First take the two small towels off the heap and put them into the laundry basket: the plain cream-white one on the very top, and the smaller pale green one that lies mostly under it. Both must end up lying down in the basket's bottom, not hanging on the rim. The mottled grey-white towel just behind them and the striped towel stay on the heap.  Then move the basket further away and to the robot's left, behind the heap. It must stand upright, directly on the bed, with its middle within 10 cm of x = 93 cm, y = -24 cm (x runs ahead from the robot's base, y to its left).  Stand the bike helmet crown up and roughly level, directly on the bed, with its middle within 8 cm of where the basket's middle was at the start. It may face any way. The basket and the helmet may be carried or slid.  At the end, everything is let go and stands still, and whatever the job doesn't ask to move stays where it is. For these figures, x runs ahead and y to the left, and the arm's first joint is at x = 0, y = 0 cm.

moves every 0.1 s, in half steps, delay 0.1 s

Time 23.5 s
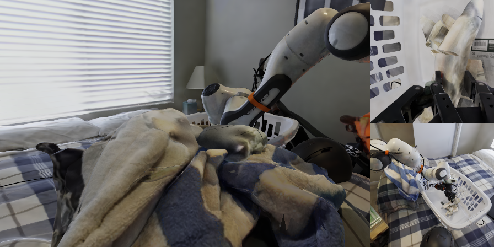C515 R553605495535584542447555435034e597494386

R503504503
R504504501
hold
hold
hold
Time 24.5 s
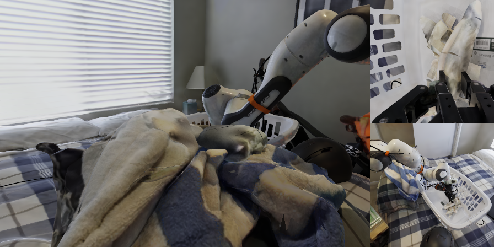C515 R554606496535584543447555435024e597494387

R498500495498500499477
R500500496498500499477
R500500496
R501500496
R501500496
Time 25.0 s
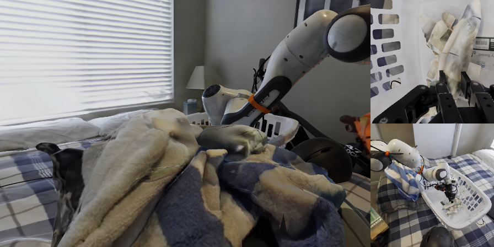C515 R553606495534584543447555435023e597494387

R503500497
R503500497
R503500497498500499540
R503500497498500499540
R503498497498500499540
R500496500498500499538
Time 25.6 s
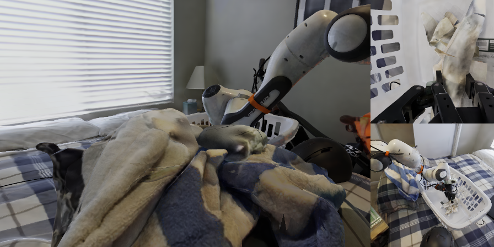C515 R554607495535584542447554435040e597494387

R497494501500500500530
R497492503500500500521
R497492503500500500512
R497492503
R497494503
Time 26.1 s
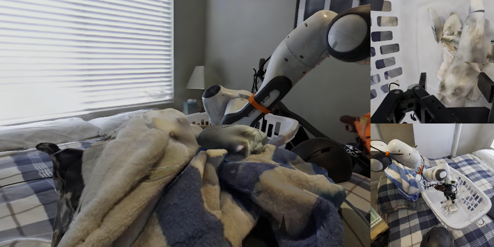C515 R554606495535584542447554435071e597494387

R497496501
hold
hold
hold
hold
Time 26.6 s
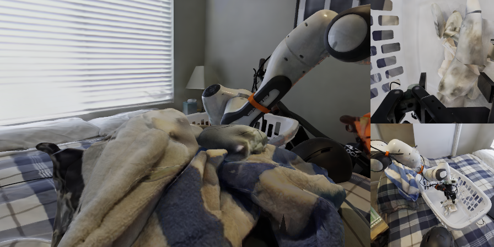C515 R554606495535584542447554435071e597494387

hold
R479462477500490500500
R460426454500482500500
R451388433500474500500
R452362420500470500500
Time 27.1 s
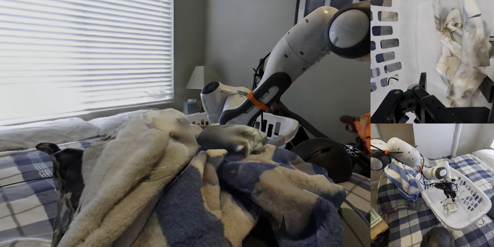C515 R548600492532585542450553431071e598488384

R467350416501466498500
R482348415501464498500
R492352417501464498500
R499356418500464500500
R499362411499462502500
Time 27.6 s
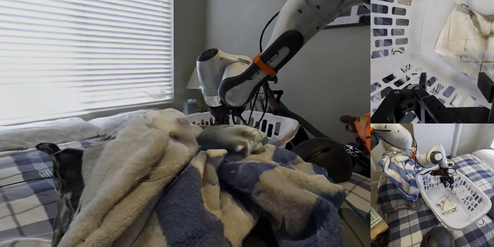C515 R540572480525585546465553423071e601466375

R499366407499460502500
R500378392499460504500
R503386380499462504500
R505402364499462504500
R507412354499464504500
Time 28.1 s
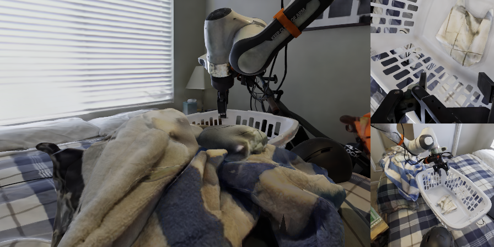C515 R536548464514586550484552416071e610448361

R511432360499468504500
R515448372499472504500
R516458386500476504500
R516474418500482504500
R514478422500484504500
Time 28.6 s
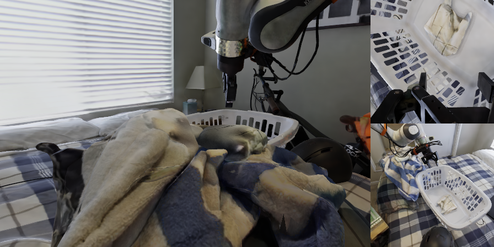C515 R535537442506586550498551414071e619436345

R509478418500482506500
R507476408500482506500
R507480423501484507500
R507476419502484505500
R506476414502482505500
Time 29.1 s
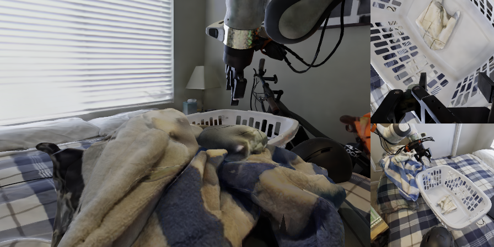C515 R535534429502587550506549413071e624432334

R504476405500480506500
R503478422501484507500
R506476421501484507500
R506476416501484507500
R503476406501480507500
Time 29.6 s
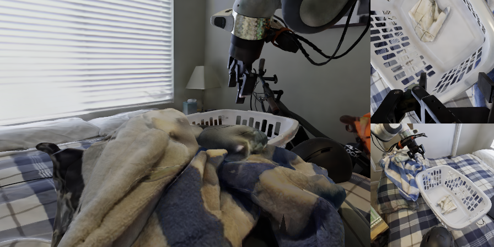C515 R534530414497588548514548414071e630430324

R505480424502484505500
R505478422502484505500e555496444
R507476419501484507500e558498446
R504474409500482506500
R508478428500486504500
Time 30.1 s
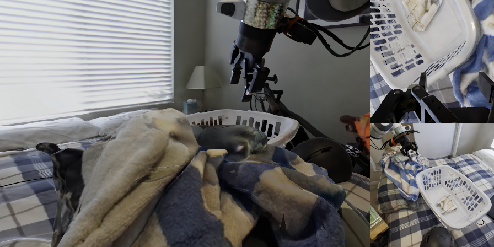C515 R532526399491588547523548415071e636429315

R510476426502486505500
R513478424500484504500
R512476412500482504500
R514480428501486503500
R515480426501488503500
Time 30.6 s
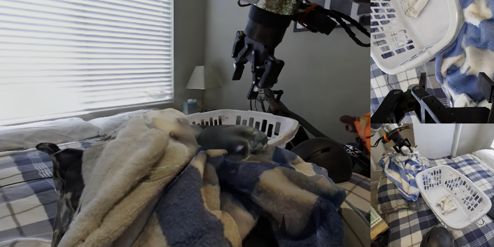C515 R531522384485588545532548418071e644430309

R512482421499486502500
R508484411499484502500
R509486430501488503500
R506490427501486503500
R503494423501486503500
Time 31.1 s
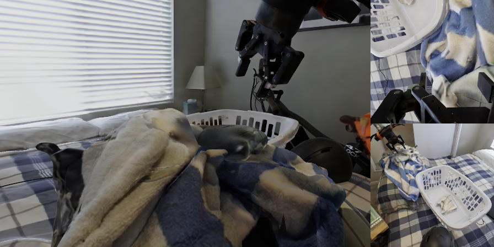C515 R531520370481588543539547421071e652431305

R501498412499484502500
R502498430499488502500
R500500429501486503500
R497504428501486503500
R493508420499484502500
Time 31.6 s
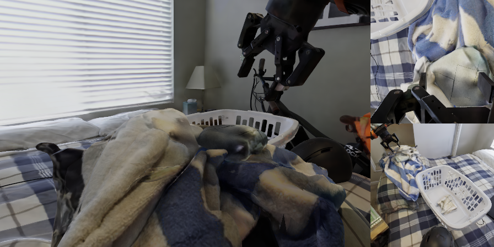C515 R529520357477588541546547425071e656432303

R495508433499488502500
R495508442499488504500
R497508454500492504500
R496508457500492504500
R496506462500494504500
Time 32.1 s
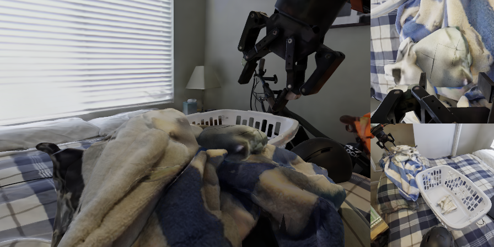C515 R527522343474589538554546429071e657433303

R496506468500494504500
R495504474500496506500
R496504479500498506500
R495504481498498506500
R493506480498498506500
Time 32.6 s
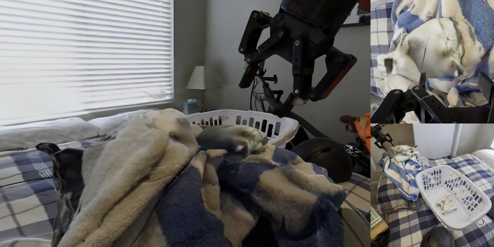C515 R526522338473589537557546431071e658433303

R494506478498498506500
R494506483500498506500
R494506489500500506500
R494504493500500506500
R494504498497502507500
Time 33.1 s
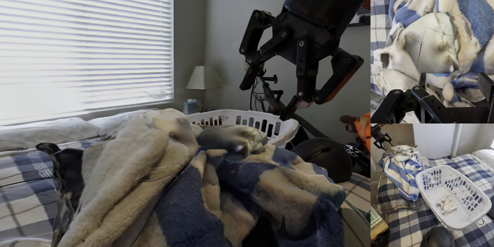C515 R526523336473589537558546433071e658433303

R494504498497502507500
R494504498497502507500
R496502499498502506500
hold
hold
hold
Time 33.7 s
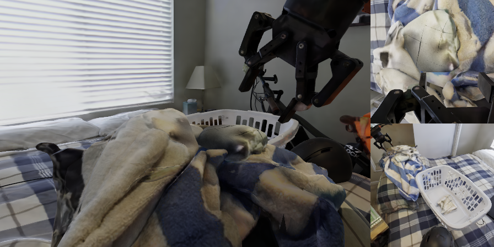C515 R525523336471589536556546432071e658433303

hold
hold
hold
hold
R494526515
R488548525
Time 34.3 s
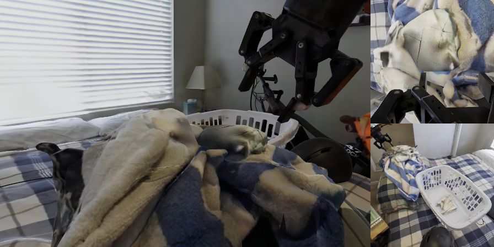C515 R525524335470589536556546431071e657433303

R484564535
R478568539
R475562535
R475552529
R477538521
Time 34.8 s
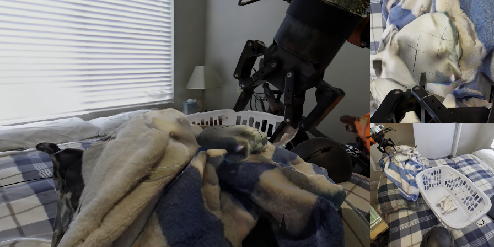C515 R524534340470589535556546431071e652431305

R480530518
R481526516
R481524516
R481524514
R481524514
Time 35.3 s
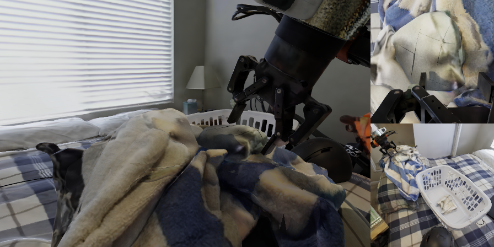C515 R523538342470589535556546431071e647431306

R481524516
R483518515
R484514513
R486510509
R486506507
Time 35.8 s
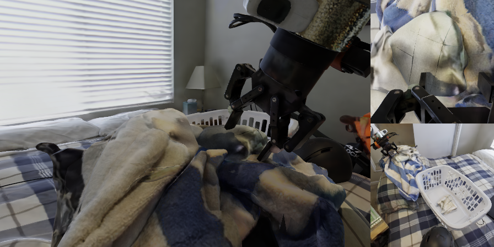C515 R522540343471589535556546431071e645430307

R486504507
R486504507
R486504507
R489506506
R492506503
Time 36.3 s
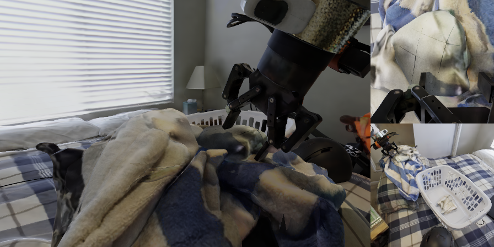C515 R521540343470588536556547432071e644430307

R497506501
R501506498
R503506499
R505504498
R505504498
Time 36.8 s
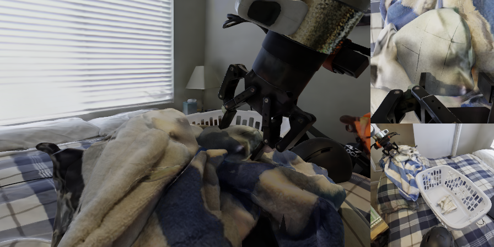C515 R520540344470588536556547432071e642430307

R505504498
R505504498
R505504498500500500460
R505504498500500500460
R505504498500500500460
R506504500500500500460
R508506501500500500460
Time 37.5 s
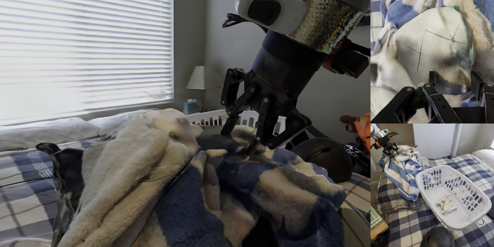C515 R519540343470588536556547432043e642430307

R507506503501500498460
R507504503500500500460
R507502503500500500460
R506502502500500500460
R506502502
